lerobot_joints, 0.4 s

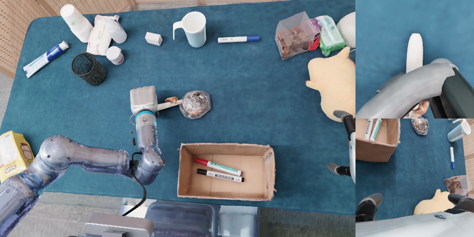R joints 0 -58 2 -100 -90 88 -2, 309 -406 224, 41 48 -77, 88 1 48, 103, tips -19 69 137, -29 163 141, -34 76 91, -46 75 79, -60 76 58. L joints -87 -126 -24 -55 -17 84 59, 433 78 9, 5 -17 -98, 96 28 0, 20, tips 1 97 112, 20 124 138, 25 79 87, 42 76 78, 55 79 64. Camera 161 -191 859, 27 21 -94, 11 -98 -18
{"right_j1.pos": -0.5, "right_j2.pos": -57.7, "right_j3.pos": 1.6, "right_j4.pos": -99.7, "right_j5.pos": -89.8, "right_j6.pos": 88.3, "right_j7.pos": -1.6, "right_grip.pos": 100, "right_thumb_x.pos": -19.2, "right_thumb_y.pos": 69.0, "right_thumb_z.pos": 136.8, "right_index_x.pos": -28.7, "right_index_y.pos": 163.0, "right_index_z.pos": 141.2, "right_middle_x.pos": -33.7, "right_middle_y.pos": 76.0, "right_middle_z.pos": 90.7, "right_ring_x.pos": -45.6, "right_ring_y.pos": 74.6, "right_ring_z.pos": 79.4, "right_little_x.pos": -60.3, "right_little_y.pos": 76.1, "right_little_z.pos": 58.3, "left_j1.pos": -87.4, "left_j2.pos": -125.5, "left_j3.pos": -24.2, "left_j4.pos": -55.0, "left_j5.pos": -16.7, "left_j6.pos": 84.2, "left_j7.pos": 59.4, "left_grip.pos": 20, "left_thumb_x.pos": 1.0, "left_thumb_y.pos": 96.9, "left_thumb_z.pos": 111.6, "left_index_x.pos": 20.2, "left_index_y.pos": 124.2, "left_index_z.pos": 138.0, "left_middle_x.pos": 25.1, "left_middle_y.pos": 79.4, "left_middle_z.pos": 87.1, "left_ring_x.pos": 41.6, "left_ring_y.pos": 76.2, "left_ring_z.pos": 77.9, "left_little_x.pos": 55.3, "left_little_y.pos": 78.6, "left_little_z.pos": 63.9}

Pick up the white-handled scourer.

{"right_j1.pos": -0.5, "right_j2.pos": -57.7, "right_j3.pos": 1.6, "right_j4.pos": -99.7, "right_j5.pos": -89.8, "right_j6.pos": 88.3, "right_j7.pos": -1.6, "right_grip.pos": 100, "right_thumb_x.pos": -19.2, "right_thumb_y.pos": 69.0, "right_thumb_z.pos": 136.8, "right_index_x.pos": -28.7, "right_index_y.pos": 163.0, "right_index_z.pos": 141.2, "right_middle_x.pos": -33.7, "right_middle_y.pos": 76.0, "right_middle_z.pos": 90.7, "right_ring_x.pos": -45.6, "right_ring_y.pos": 74.6, "right_ring_z.pos": 79.4, "right_little_x.pos": -60.4, "right_little_y.pos": 76.1, "right_little_z.pos": 58.3, "left_j1.pos": -88.4, "left_j2.pos": -125.7, "left_j3.pos": -21.9, "left_j4.pos": -54.3, "left_j5.pos": -18.6, "left_j6.pos": 83.3, "left_j7.pos": 57.7, "left_grip.pos": 0, "left_thumb_x.pos": 0.3, "left_thumb_y.pos": 98.1, "left_thumb_z.pos": 108.9, "left_index_x.pos": 20.2, "left_index_y.pos": 122.2, "left_index_z.pos": 137.5, "left_middle_x.pos": 25.1, "left_middle_y.pos": 79.4, "left_middle_z.pos": 87.1, "left_ring_x.pos": 41.6, "left_ring_y.pos": 76.2, "left_ring_z.pos": 77.9, "left_little_x.pos": 55.3, "left_little_y.pos": 78.6, "left_little_z.pos": 63.9}
